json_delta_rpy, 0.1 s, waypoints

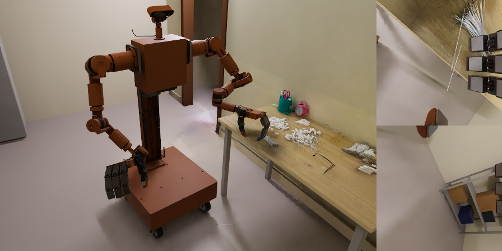R 505 -447 17, 58 15 -80, -16 98 6, 114, tips -129 -30 147, -226 -162 111, -205 -196 107, -176 -221 95. L 532 317 76, 2 -42 -91, 30 87 -40, 69, tips -135 54 133, -162 132 129, -137 160 129, -111 184 117. Base. Camera 1589 -906 987, -72 51 -47, 58 81 0

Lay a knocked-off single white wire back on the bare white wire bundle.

{"right": {"position": {"x": -0.2, "y": -0.1, "z": 0.2}, "rotation": {"roll": 0.1, "pitch": -0.4, "yaw": 0.1}, "thumb": {"thumb_x": -0.1, "thumb_y": -0.1, "thumb_z": -0.1}, "index": {"index_x": 0.6, "index_y": 0.3, "index_z": 0.5}, "middle": {"middle_x": 1.0, "middle_y": 0.6, "middle_z": 0.9}, "ring": {"ring_x": 0.1, "ring_y": 0.0, "ring_z": 0.1}}, "left": {"position": {"x": 0.3, "y": -1.2, "z": -9.2}, "rotation": {"roll": -0.1, "pitch": 0.0, "yaw": -0.1}, "grip": 0.56, "thumb": {"thumb_x": 0.1, "thumb_y": -0.4, "thumb_z": 0.3}, "index": {"index_x": 1.0, "index_y": -0.8, "index_z": 0.2}, "middle": {"middle_x": 0.1, "middle_y": 0.0, "middle_z": 0.2}, "ring": {"ring_x": 0.3, "ring_y": -0.3, "ring_z": 0.1}}}
